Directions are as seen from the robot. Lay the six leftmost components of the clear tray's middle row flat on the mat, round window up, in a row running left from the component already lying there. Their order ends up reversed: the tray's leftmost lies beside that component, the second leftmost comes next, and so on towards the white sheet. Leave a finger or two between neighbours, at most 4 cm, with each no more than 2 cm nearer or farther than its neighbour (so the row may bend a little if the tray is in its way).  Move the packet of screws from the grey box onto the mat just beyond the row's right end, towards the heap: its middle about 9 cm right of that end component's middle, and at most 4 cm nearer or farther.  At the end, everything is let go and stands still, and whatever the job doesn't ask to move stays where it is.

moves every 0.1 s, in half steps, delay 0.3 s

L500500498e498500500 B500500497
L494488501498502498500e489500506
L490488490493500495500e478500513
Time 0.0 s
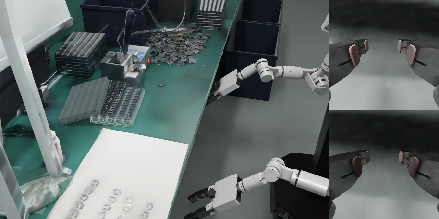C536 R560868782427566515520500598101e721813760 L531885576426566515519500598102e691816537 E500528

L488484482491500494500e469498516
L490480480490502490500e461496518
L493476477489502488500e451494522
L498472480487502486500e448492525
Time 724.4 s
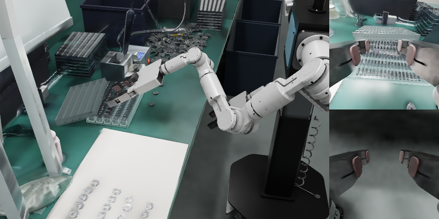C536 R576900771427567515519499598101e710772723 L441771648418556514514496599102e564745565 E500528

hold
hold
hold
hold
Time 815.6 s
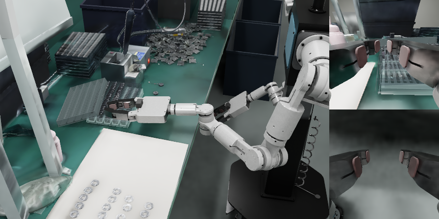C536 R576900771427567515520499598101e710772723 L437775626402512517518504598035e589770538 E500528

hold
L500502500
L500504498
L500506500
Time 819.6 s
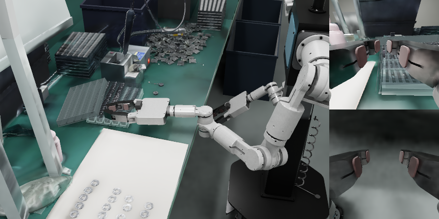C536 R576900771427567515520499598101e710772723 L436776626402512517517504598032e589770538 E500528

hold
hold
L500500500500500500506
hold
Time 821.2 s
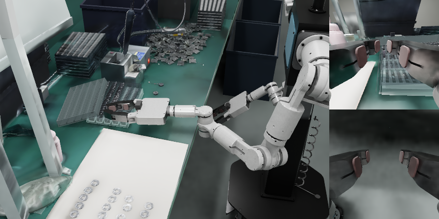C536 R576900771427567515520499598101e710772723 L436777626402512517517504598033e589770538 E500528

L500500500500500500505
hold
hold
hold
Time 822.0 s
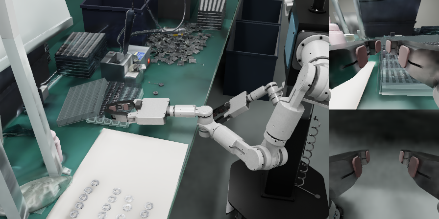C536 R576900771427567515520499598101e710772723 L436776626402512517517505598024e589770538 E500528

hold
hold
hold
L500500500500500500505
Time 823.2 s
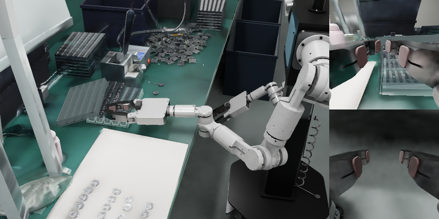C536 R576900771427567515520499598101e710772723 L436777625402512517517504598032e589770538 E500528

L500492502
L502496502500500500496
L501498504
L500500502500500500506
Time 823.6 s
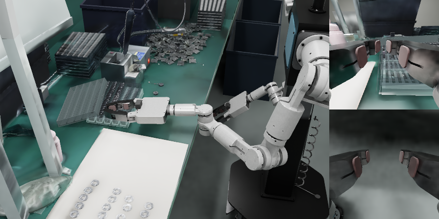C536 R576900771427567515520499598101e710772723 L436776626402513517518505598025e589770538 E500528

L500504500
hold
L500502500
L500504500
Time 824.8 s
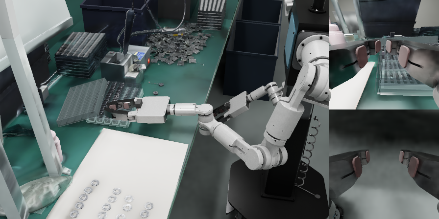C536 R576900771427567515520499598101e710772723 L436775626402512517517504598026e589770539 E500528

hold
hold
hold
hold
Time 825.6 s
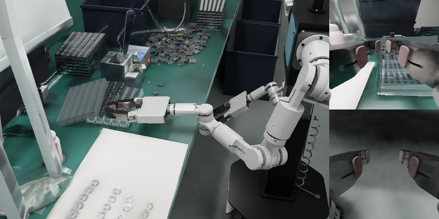C536 R576900771427567515520499598101e710772723 L436775626402512517517504598026e589770539 E500528

L500484500
L502480500
L501484504499500484537
L500492508498500468537
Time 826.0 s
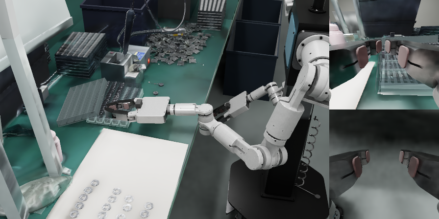C536 R576900771427567515520499598101e710772723 L436775626402513517517504598022e588769539 E500528

L500486520503498473532
L501484528502498481522
L501490528501500484506
L499492525502500487500
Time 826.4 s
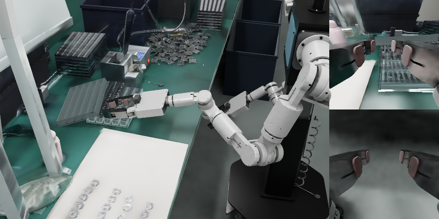C536 R576900771427567515519499598101e710772723 L436772627405529515517502599076e584767544 E500528

L497490517500500492500
L501496514500500490522
L501498516502498489522
L501494516502498491505
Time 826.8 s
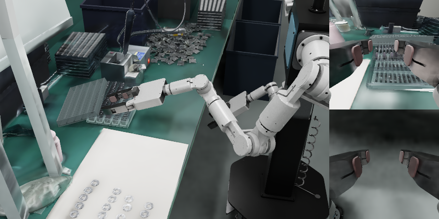C536 R576900771427567515519499598101e710772723 L437772633409539516517500599081e578762552 E500528

L503498514500500490500
L500498512500500490500
L500494510501500494500
L500496510499500494500
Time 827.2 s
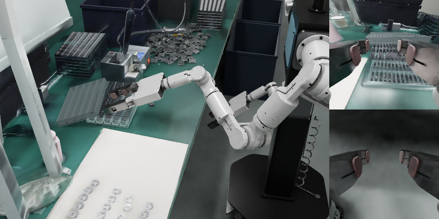C536 R576900771427567515519499598101e710772723 L438772635412546515516498599102e575758557 E500528

L500500510499498494500e476476503
L499496506e478480492
L500496502500500498500
L503500504
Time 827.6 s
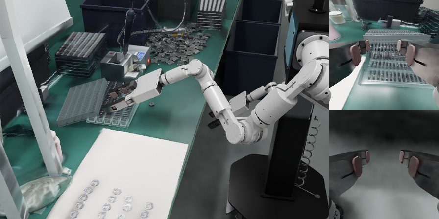C536 R576900771427567515519499598101e710772723 L438772638415551514515497599102e572755560 E500528

L503500506500500498500
L503502504499500496500
L503500504
L503500504e489490494
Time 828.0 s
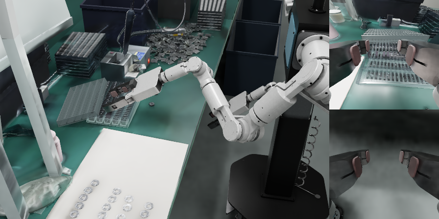C536 R576900771427567515519499598101e710772723 L438772638416552514514497599101e569752560 E500528

L503502504502500498500e486488493
L501500504
L501500504500500498500
L503502504499500496500
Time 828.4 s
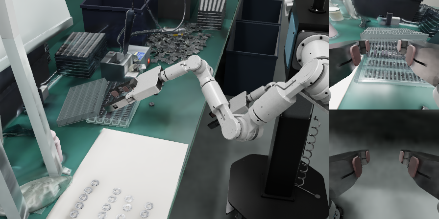C536 R576900771427567515519499598101e710772723 L439773640417554515515496599100e568751560 E500528

L503500504
L498498502
L496498503
L496498503
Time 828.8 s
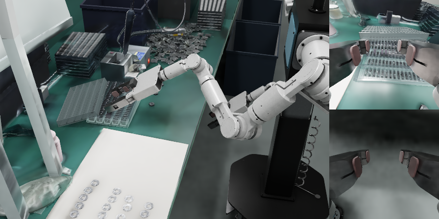C536 R576900771427567515519499598101e710772723 L440773640418555514514496599101e567750561 E500528

hold
Le493494493
Le493494493
hold
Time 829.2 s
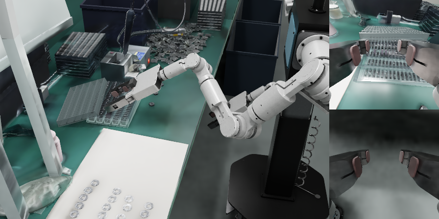C536 R576900771427567515519499598101e710772723 L439773640418555514514496599101e567749561 E500528

hold
hold
hold
hold
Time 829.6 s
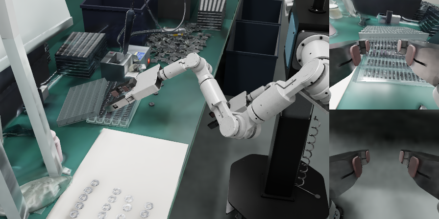C536 R576900771427567515519499598101e710772723 L439773640418556514514496599101e566749561 E500528

hold
hold
hold
hold
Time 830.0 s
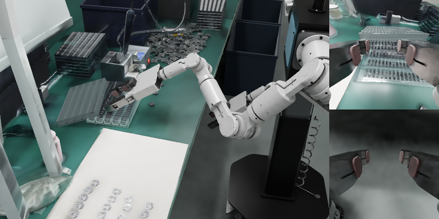C536 R576900771427567515519499598101e710772723 L439773640418555514514496599101e566749561 E500528

hold
hold
hold
hold
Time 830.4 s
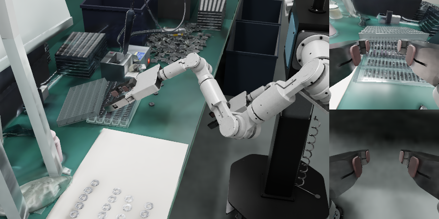C536 R576900771427567515519499598101e710772723 L439773640418555514514496599100e566749561 E500528

hold
hold
hold
hold
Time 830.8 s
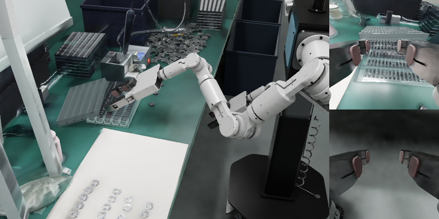C536 R576900771427567515519499598101e710772723 L439773640418555514514496599101e566749561 E500528

hold
hold
hold
hold
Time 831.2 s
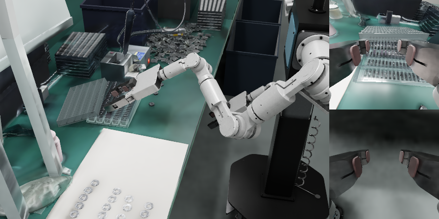C536 R576900771427567515519499598101e710772723 L439773640418555514514496599101e566749561 E500528

hold
hold
L498502500
L498504498
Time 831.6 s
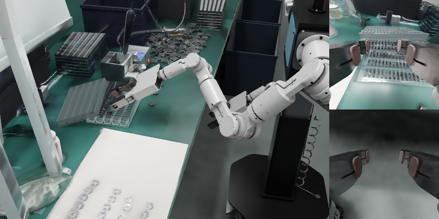C536 R576900771427567515519499598101e710772723 L439773640418555514514496599101e566749561 E500528

L498504498
L498506498
L500506498
L500506500
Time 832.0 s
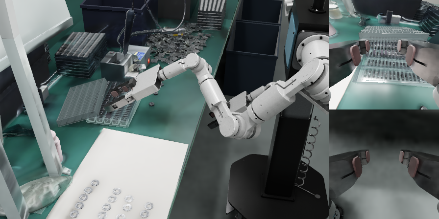C536 R576900771427567515519499598101e710772723 L439773640418555514514496599100e566749561 E500528

L500504500
L500504500
L500504500
L500506500
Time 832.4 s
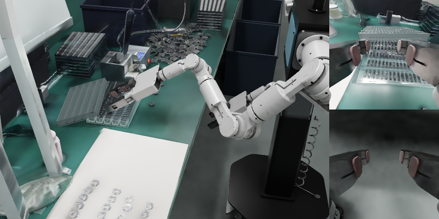C536 R576900771427567515519499598101e710772723 L438774640418555514514496599100e566749560 E500528

L500506500
L502504500
L502504500
L500506500
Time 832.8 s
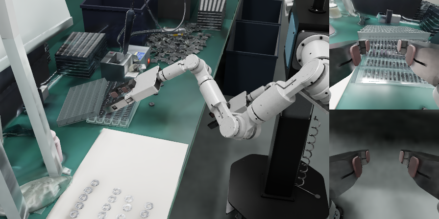C536 R576900771427567515519499598101e710772723 L438775640418555514514496599100e566749560 E500528

L500504498
hold
hold
hold
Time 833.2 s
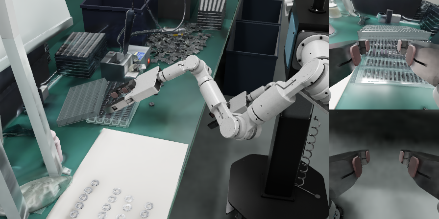C536 R576900771427567515519499598101e710772723 L438775640418555514514496599101e567749560 E500528

hold
L498502502499500496500
L497504505499500494500
L496500503501500494500
L496498501499500494500
L494498501499498494500
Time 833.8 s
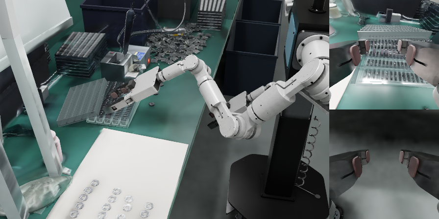C536 R576900771427567515519499598101e710772723 L438775640419557514515497599101e566748561 E500528

L496498503498500492500
L496498503498500492500e480472500
L494498501501500494500e479472496
L494498499
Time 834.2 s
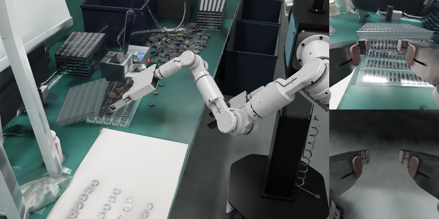C536 R576900771427567515519499598101e710772723 L437776641422561513515497599101e563744563 E500528

L496500499
L498504500
hold
hold
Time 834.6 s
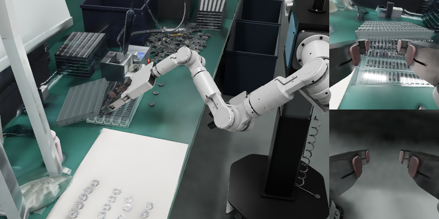C536 R576900771427567515519499598101e710772723 L436776641424563513514496599101e561740563 E500528

hold
L502500500
L502498500
Le493492493
Le493492493
L498500498
L498502500
hold
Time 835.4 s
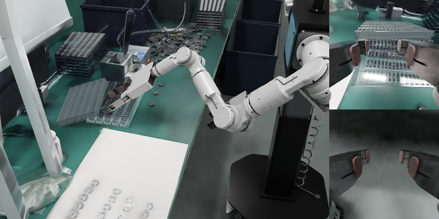C536 R576900771427567515519499598101e710772723 L436776641424563514514496599101e560739562 E500528

hold
L502500500
L502498498
hold
hold
L500502502
L498504500
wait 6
L500498500499500494500
L502496500498498488500
L500494502498498492500
L498496502
L498500500
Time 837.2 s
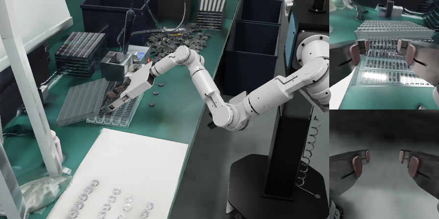C536 R576900771427567515519499598101e710772723 L436776641426567512514497599100e559738563 E500528

L496502501
hold
Le496498491
L502500500499500494500e487480496
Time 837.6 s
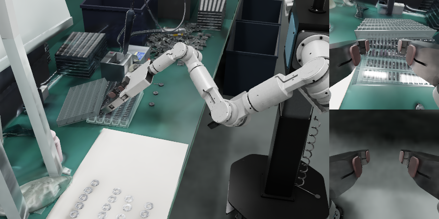C536 R576900771427567515520499598101e710772723 L436776641427568512514497599100e557735565 E500528

L502498498498500490500
L498492500
L498496500
L498502500
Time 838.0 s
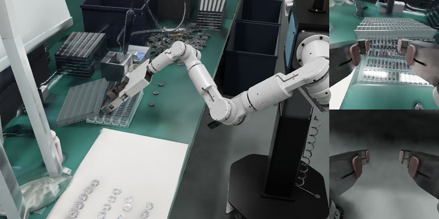C536 R576900771427567515519499598101e710772723 L436776641430570512514497599101e556732565 E500528

L496504501
Le493490495
Le493490493
L500498498499500496500
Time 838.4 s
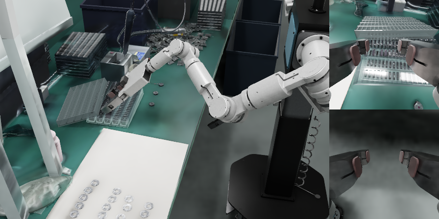C536 R576900771427567515519499598101e710772723 L436776641430571511513497599101e555730565 E500528

L502496500498500492500
L502496500
hold
L498502502
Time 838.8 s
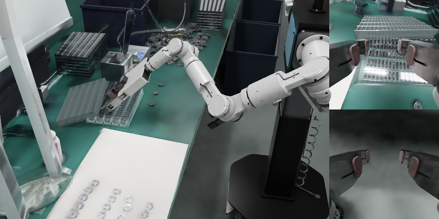C536 R576900771427567515519499598101e710772723 L436776641432573511514497599100e554728565 E500528

L496504503
hold
Le495492495
Le495492495
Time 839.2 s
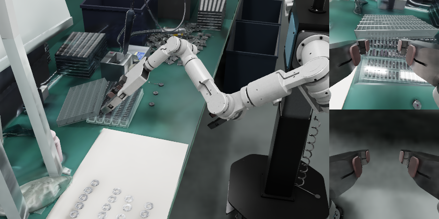C536 R576900771427567515519499598101e710772723 L435776641433573511513497599101e554726566 E500528

hold
hold
hold
L502498498
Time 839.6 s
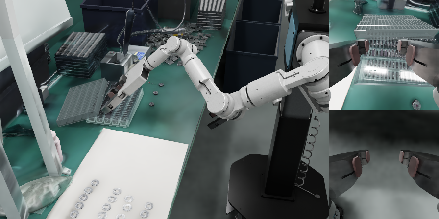C536 R576900771427567515519499598101e710772723 L435776641433573511513497599101e553726566 E500528

L502498498
L498496500
L492492502
L498482500502500510500
L506474499504500522500
L508488500503502516500
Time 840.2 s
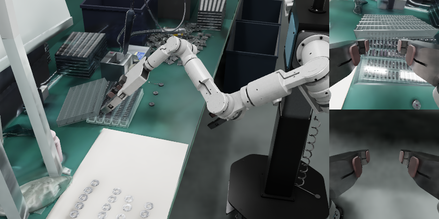C536 R576900771427567515519499598101e710772723 L435776641433574511513497599101e554727564 E500528

L502498498502502520500
L496494501506500531500
L500504500504500518500e532556487
L506512501e518522509
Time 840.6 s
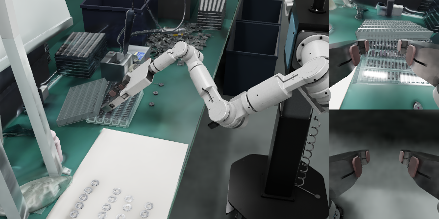C536 R577900771427567515520499598101e710772723 L434770641422561513513496599101e556735560 E500528

hold
hold
hold
L500494490499500506477
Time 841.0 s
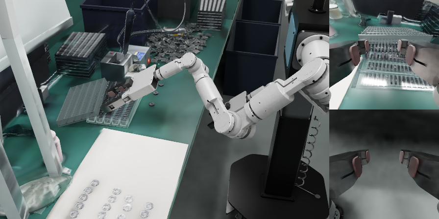C536 R576900771427567515519499598101e710772723 L435773640418556513513496599101e561743556 E500528

L499492476500502510477
L501496473500502510500
L500496471498500513500e535546483
L501496473498500513500e540550488
L505506483
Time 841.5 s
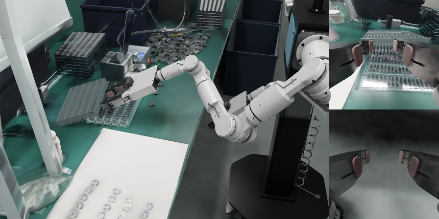C536 R577900771427567515520499598101e710772723 L434771637415551514515497599075e563746553 E500528

L504504487500502512486
L503502483500502522487
L505510483499502516500e549548482
L505512485499502515490e549544490
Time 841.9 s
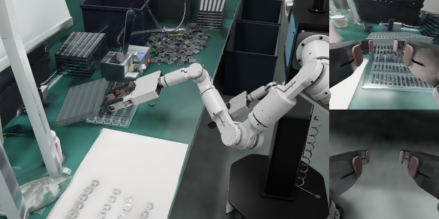C536 R577900771427567516520499598101e710772723 L435768634409539515516498599060e570755549 E500528

L505514485501500514489
L503512485499500515500
L503510485498500513500
L504508487498502513486
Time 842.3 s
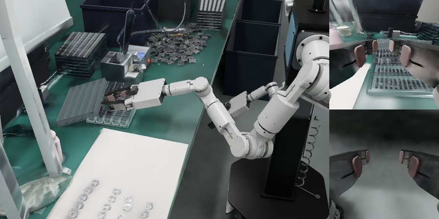C536 R577900771427567516520499598101e710772723 L435769631406529516517500599050e577762544 E500528

L502506489499502515488e537524491
L502508487498500513500e536524497
L504512487500500510500
L502508491500500510500
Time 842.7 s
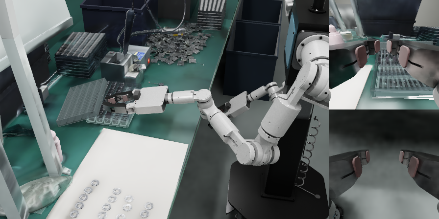C536 R577900771427567516520499598101e710772723 L436770629403518517518503598033e582766540 E500528

L501504496
L500506498498500500491
L500506498500500500492
L500506498
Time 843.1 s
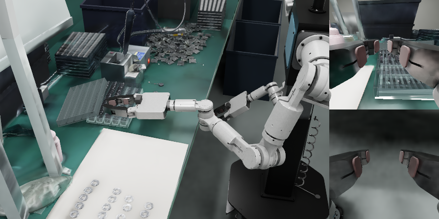C536 R577900771427567516520499598101e710772723 L436771627402512517518504598036e587769538 E500528

L500506500
L500506500
L500504498
L500504498
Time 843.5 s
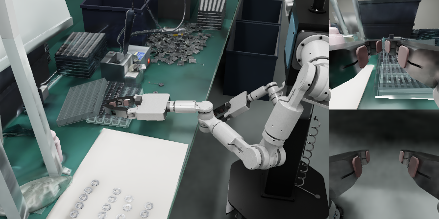C536 R577900771427567516520499598101e710772723 L436772627402512517518504598024e587769538 E500528

L502506500
L502506500
L500506498
L500506498
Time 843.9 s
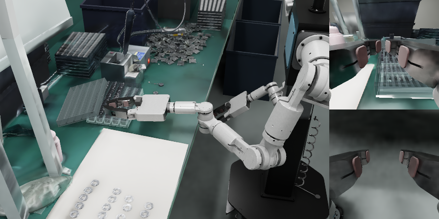C536 R577900771427567516520499598101e710772723 L436773627402512517518504598023e587769538 E500528

L500506498
hold
hold
hold
